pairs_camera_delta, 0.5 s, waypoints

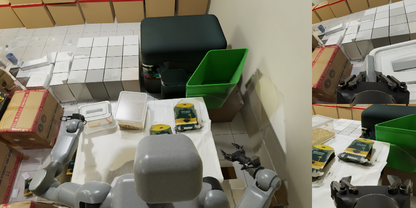R 438 266 1159, -33 -31 89, 90 -38 20, 89. L -580 82 1396, -33 -24 92, 94 -1 33, 22. Camera 1346, -2 -54 -84

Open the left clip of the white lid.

L: position x=+3 y=+0 z=+0 rotation rx=+0.1 ry=+0.5 rz=+0.0 grip=-14
